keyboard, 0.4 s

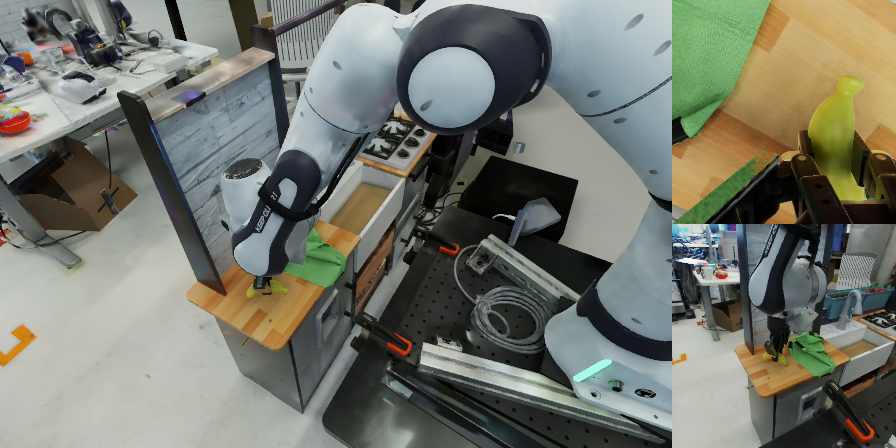R -163 719 506, 0 100 -1, 3 -1 -100, 26. Camera 762, 0 71 70, 100 0 0

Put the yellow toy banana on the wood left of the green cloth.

> a3 f14 s4 x25
